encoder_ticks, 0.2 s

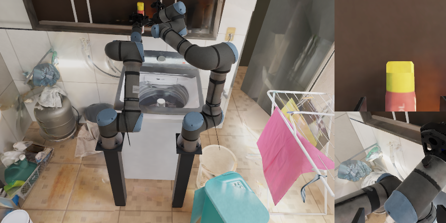R joints -60 -94 -87 -36 117 -2, 588 79 1365, 39 74 -55, 78 -58 -24, 87. L joints -88 -136 -67 36 88 -1, 906 138 1330, 97 0 24, 0 -100 0, 88. Camera -937 -41 1996, 73 -4 -68, 0 -100 6
1368,975,1055,1636,3375,2021,87,1047,504,1288,2460,3050,2038,88

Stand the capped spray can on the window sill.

1368,975,1055,1636,3375,2021,88,1047,503,1289,2459,3050,2037,87
